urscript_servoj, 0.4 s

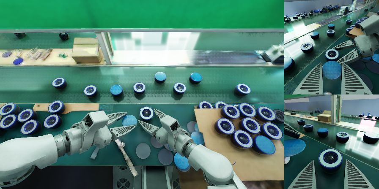R joints -103 2 -16 -126 -27 -46 36, 501 33 29, 67 52 -53, 61 -79 0, 89. L joints 104 67 -6 -133 -50 40 -22, 455 124 101, 48 -62 -62, -80 -60 -1, 59. Camera 286 63 593, 52 0 -85, 0 -100 0
servoj([-1.7955, 0.0399, -0.2824, -2.2050, -0.4682, -0.8103, 0.6332]) # right
rq_move(67) # right
servoj([1.8235, 1.1668, -0.1047, -2.3146, -0.8704, 0.6946, -0.3827]) # left
rq_move(130) # left

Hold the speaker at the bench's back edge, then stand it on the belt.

servoj([-1.7859, 0.0399, -0.2776, -2.1861, -0.4624, -0.8011, 0.6345]) # right
rq_move(63) # right
rq_move(140) # left
